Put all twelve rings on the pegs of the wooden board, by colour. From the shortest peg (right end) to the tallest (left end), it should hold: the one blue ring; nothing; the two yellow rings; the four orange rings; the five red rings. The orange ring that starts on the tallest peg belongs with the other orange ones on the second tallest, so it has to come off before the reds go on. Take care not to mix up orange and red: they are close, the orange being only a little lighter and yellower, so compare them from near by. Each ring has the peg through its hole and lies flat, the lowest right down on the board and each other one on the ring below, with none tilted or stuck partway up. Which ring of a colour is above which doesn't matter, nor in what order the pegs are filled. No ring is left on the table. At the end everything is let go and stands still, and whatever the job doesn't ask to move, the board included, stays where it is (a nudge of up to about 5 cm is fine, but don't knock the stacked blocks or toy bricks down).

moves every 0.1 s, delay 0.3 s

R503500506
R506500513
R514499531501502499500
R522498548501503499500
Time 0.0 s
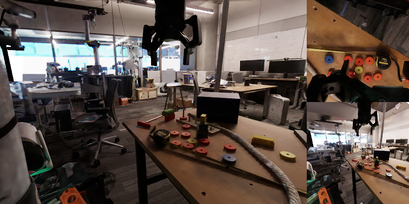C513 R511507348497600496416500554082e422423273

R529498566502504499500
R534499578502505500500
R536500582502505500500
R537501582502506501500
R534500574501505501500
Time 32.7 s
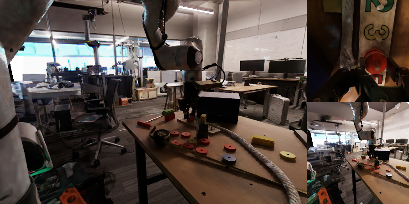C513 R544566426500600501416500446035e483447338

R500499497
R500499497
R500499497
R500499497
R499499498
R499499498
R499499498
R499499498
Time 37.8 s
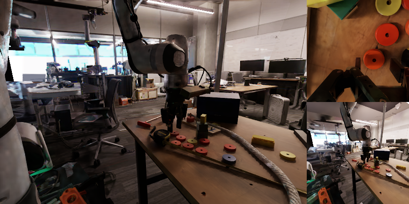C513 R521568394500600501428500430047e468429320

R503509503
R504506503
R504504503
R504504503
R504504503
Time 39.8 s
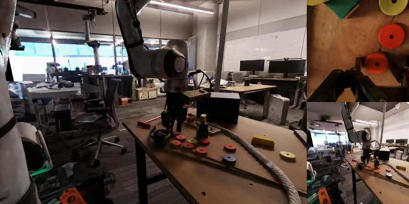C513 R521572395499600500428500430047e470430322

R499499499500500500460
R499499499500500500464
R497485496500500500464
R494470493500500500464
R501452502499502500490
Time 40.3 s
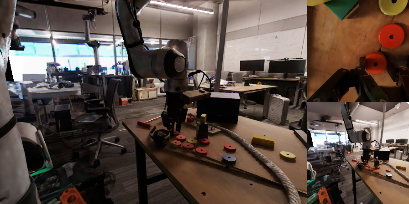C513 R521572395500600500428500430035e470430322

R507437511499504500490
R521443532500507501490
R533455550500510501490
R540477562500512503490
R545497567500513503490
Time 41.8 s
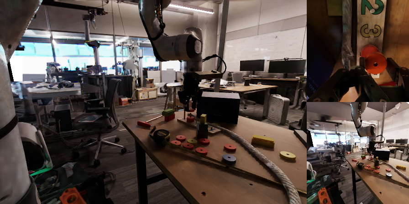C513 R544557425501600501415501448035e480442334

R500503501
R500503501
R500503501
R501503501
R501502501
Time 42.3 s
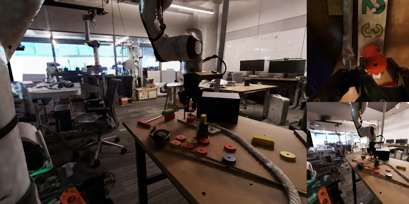C513 R544557425501600500415501448035e480443335

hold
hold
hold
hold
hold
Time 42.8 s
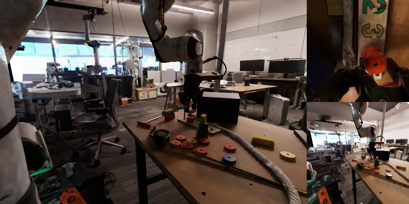C513 R544558425500600499415500448035e481444336

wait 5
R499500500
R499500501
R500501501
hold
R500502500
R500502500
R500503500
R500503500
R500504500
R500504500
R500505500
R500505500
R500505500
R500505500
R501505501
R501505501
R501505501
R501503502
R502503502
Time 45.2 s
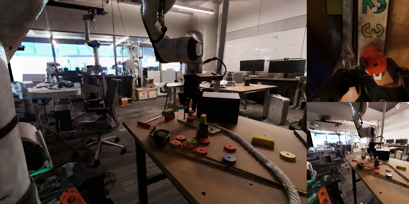C513 R544559425500600499415499448035e481444336

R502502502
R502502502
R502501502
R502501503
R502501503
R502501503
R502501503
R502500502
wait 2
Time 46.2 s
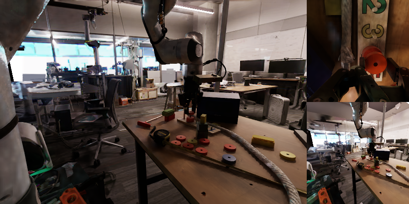C513 R544560425499600499415499448035e481445336

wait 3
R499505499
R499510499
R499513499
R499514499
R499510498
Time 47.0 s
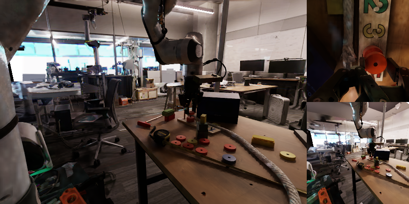C513 R544560426500600500415500448035e482445337

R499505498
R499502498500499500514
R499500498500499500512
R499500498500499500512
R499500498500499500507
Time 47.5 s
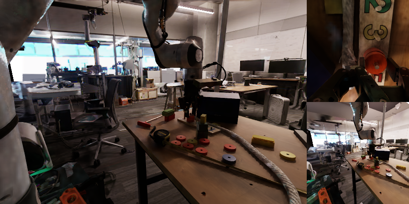C513 R544564426500600500415500448035e482447338

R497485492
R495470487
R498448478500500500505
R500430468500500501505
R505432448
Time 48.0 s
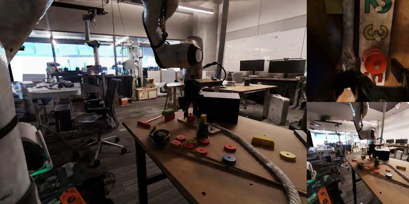C513 R544564426500600500415500448047e482446337

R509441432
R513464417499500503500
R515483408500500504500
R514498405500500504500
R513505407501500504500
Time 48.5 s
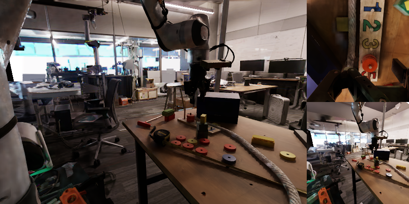C513 R551544415503600500415503448053e477437328

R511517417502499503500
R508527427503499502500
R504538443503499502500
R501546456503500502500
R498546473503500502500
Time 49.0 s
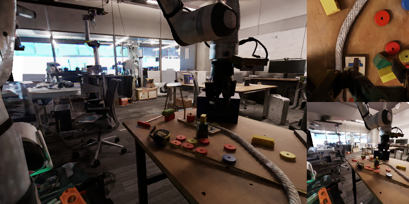C513 R561546380501600497415500448053e475430316

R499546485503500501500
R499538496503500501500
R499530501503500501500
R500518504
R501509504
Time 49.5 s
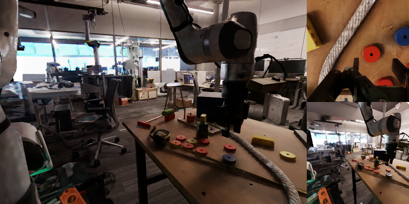C513 R563562364501600498415500447053e478431313

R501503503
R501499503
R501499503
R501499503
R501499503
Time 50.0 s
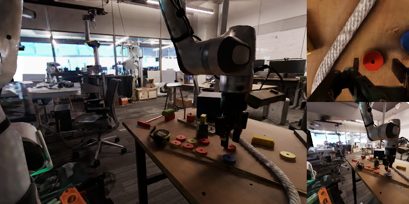C513 R563569364501600498415500447053e482433315

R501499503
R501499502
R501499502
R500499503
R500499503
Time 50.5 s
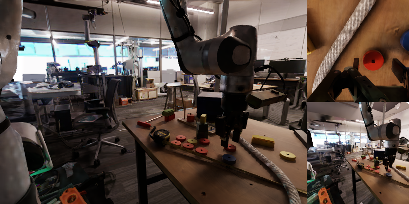C513 R563569364501600499415500447053e482433315

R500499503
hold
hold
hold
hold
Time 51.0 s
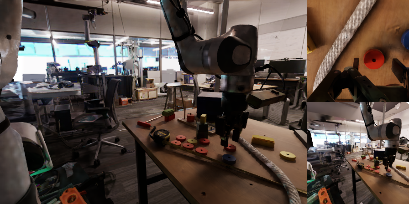C513 R563569365500600500415500447053e482433315

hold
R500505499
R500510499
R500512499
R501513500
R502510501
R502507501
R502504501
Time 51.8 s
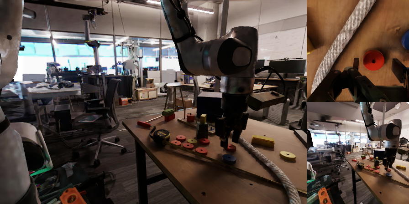C513 R563570365500600500415500447053e482434315

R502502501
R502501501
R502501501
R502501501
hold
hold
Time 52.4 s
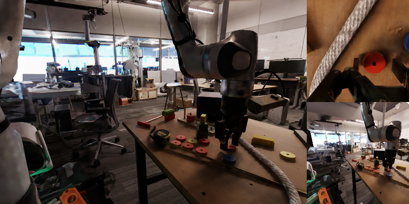C513 R563572365500600500415500447053e483435316

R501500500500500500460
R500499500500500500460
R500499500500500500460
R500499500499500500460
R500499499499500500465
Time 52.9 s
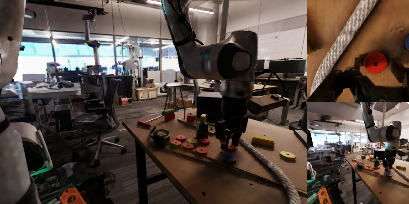C513 R563572365500600500415500447045e484435316

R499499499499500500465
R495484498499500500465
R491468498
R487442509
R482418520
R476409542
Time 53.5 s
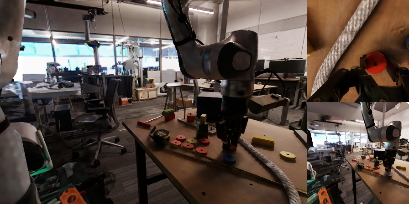C513 R563572365500600501415501447035e483434315

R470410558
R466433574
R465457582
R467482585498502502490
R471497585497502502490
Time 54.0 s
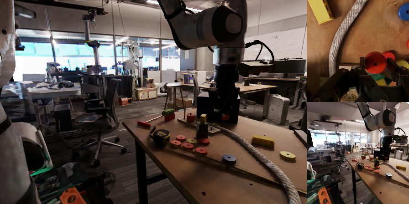C513 R559546379501600502416502446035e473429314

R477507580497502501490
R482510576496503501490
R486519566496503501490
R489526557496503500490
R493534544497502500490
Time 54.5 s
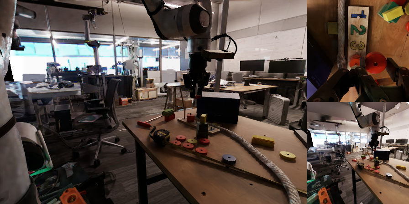C513 R544537412500600503416502446035e472431322

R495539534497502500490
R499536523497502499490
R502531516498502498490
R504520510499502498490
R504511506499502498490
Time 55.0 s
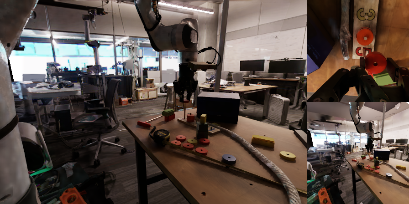C513 R538548431498600501416499446035e477440334

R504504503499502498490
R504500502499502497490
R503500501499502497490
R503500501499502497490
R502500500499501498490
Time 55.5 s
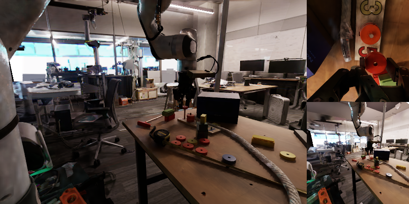C513 R538555434498600501416498446035e480445338

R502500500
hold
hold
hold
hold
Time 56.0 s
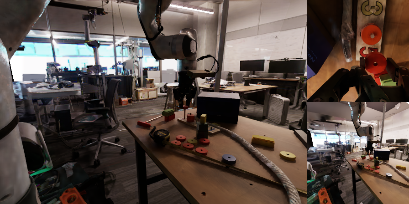C513 R538555434499600501415499447035e480445338

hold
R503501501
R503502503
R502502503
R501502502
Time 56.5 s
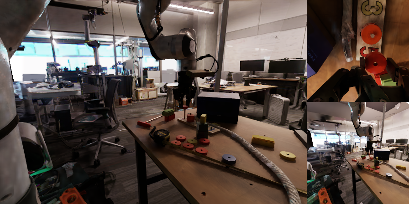C513 R538555434500600500415500447035e480445338

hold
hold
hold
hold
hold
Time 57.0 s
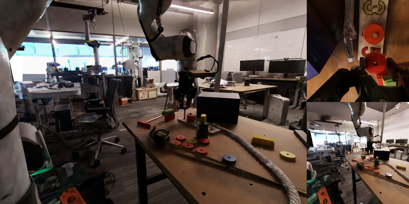C513 R539555435500600500415500447035e480446339

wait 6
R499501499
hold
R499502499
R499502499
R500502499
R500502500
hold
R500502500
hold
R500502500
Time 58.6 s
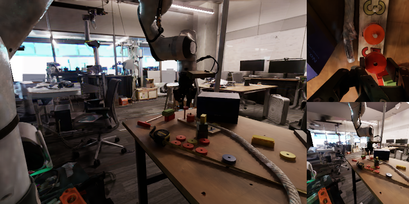C513 R539556435499600500415500447035e480446339

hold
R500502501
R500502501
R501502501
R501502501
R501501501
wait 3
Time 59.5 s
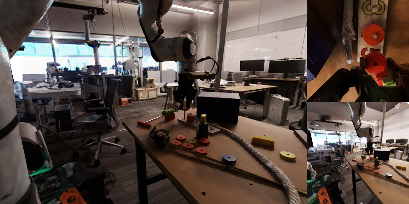C513 R539557434499600500415499447035e480447340

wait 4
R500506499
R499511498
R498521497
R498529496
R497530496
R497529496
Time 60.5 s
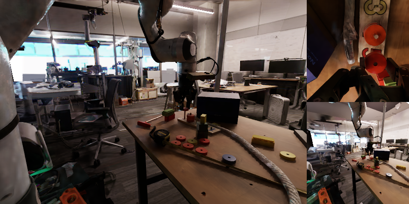C513 R539558435500600500415500447035e481447340

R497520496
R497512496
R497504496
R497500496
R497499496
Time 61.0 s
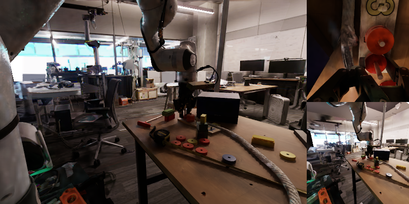C513 R539568435499600500415500447035e483451342

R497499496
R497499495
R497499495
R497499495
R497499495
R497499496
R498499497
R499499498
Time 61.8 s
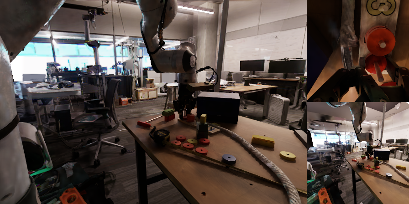C513 R539569435500600501415500447035e483451342

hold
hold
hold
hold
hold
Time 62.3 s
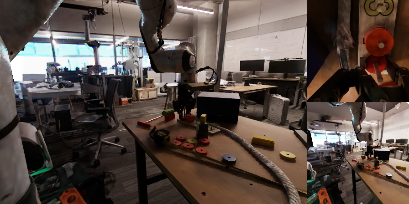C513 R538569434500600500415500447035e482450342

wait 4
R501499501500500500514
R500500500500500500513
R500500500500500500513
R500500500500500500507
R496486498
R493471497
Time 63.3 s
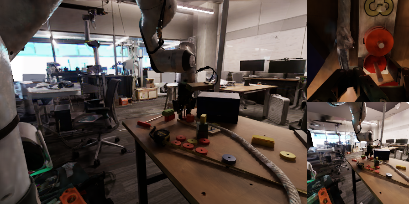C513 R538569434500600500415500447044e482450342

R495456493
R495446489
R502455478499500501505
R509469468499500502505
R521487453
